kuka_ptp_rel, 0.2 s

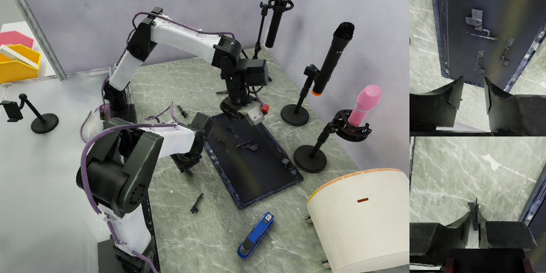R joints 46 98 53 -31 -27 -61, 182 -44 17, -17 47 -87, 93 36 1, 16. L joints -35 127 115 -61 4 38, 399 45 101, 21 -22 -95, -94 -32 -13, 41. Camera 118 -482 741, 19 59 -79, 96 -29 1

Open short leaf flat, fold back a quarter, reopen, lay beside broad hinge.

R: PTP_REL {A1 0.02, A2 -2.40, A3 4.29, A4 -6.65, A5 -0.18, A6 0.35}
R: GRIP(0.0)
L: PTP_REL {A1 0.03, A2 -0.52, A3 -0.78, A4 0.28, A5 1.25, A6 1.27}
L: GRIP(39.9)
